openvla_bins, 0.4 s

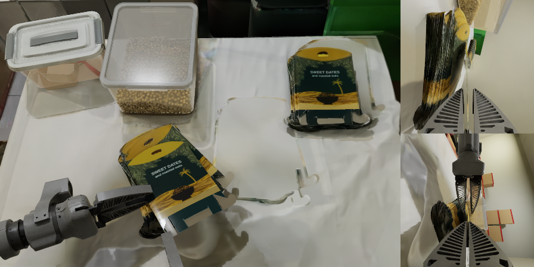R -64 208 688, -33 -71 62, 0 -66 -75, 1. L -117 131 752, 94 -27 23, 0 -65 -76, 21. Camera 826, -6 -43 -90

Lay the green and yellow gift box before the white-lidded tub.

128 128 128 128 128 128 0 134 126 130 128 128 128 42
